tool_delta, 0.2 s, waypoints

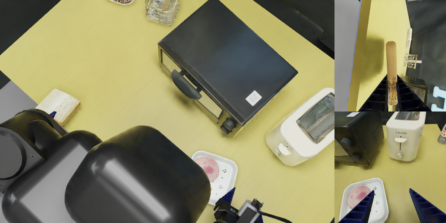R 219 1042 45, 39 55 74, 86 6 -50, 71. L -362 1115 301, 26 40 88, 8 -92 39, 15. Camera 1178, 0 96 27, 100 0 0

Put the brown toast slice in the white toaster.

R524488497521499504469 L451526500495490493485
